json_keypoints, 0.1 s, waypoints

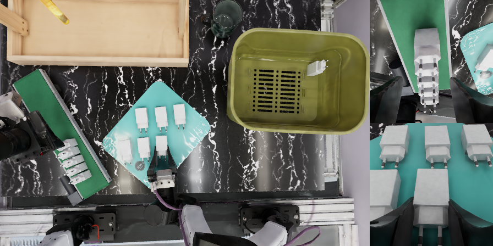R 236 51 20, 99 7 -9, 7 -100 0, 36. L 267 341 156, 12 1 -99, 38 -93 4, 56. Camera 313 0 741, 1 -4 -100, -2 -100 4
{"right": {"points": [116.7, 43.0, 30.6, 234.0, 79.4, 20.1, 237.9, 23.3, 20.3]}, "left": {"points": [252.2, 339.6, 275.4, 280.9, 305.4, 157.7, 252.3, 375.8, 154.9]}}

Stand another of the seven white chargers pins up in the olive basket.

{"right": {"points": [116.0, 38.6, 60.2, 233.7, 69.0, 48.7, 236.8, 24.4, 49.6]}, "left": {"points": [250.7, 339.4, 275.2, 280.2, 306.0, 157.5, 251.4, 376.5, 154.9]}}
